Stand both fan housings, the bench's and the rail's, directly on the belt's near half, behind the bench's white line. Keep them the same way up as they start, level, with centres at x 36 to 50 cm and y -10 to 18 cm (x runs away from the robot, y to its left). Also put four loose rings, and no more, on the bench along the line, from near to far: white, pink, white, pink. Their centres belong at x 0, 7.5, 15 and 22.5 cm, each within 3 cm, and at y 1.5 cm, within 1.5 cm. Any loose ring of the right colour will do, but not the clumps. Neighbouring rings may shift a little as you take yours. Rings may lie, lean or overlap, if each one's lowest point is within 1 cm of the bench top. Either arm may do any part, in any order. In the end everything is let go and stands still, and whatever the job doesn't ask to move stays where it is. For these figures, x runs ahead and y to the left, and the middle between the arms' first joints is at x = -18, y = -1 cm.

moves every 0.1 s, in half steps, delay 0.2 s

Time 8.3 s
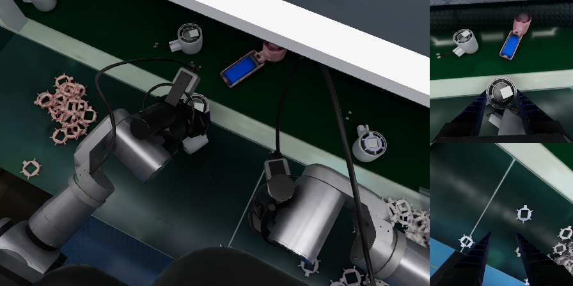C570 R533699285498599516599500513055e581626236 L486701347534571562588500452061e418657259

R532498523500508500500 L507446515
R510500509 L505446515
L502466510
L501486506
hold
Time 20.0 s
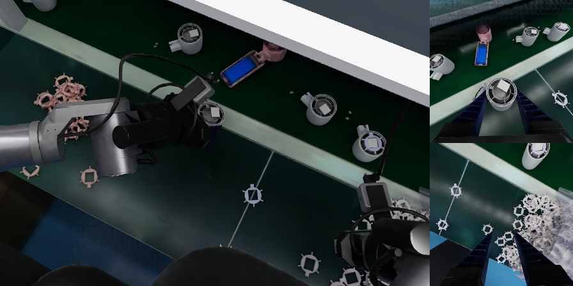C570 R561684269498597525600500507049e603608207 L497691337563560549561501421061e395629283

L497498508517496475490
L499498507511498484490
L495504504
L498500505
hold
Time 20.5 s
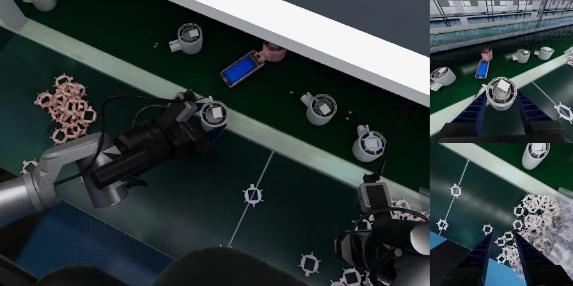C570 R561684269498597525600500507049e603608207 L497690338573539557562500421061e394641266

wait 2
L528498518500498500490
L555498535500496500490
L588498550500494500490
L604504561500492500490
L613502566500492500490
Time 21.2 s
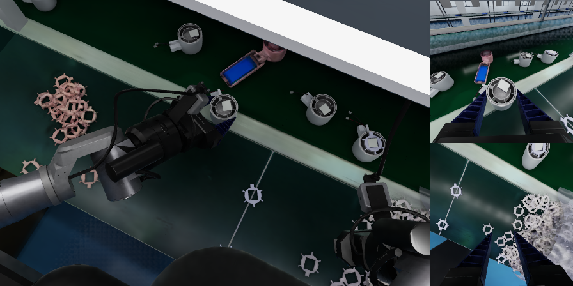C570 R561684269498597525600500507049e603608207 L507690344571539559564500423061e403644271

L609506567501492502490
L583530553
L556558536500496500490
L522562519e558516487
L507542506
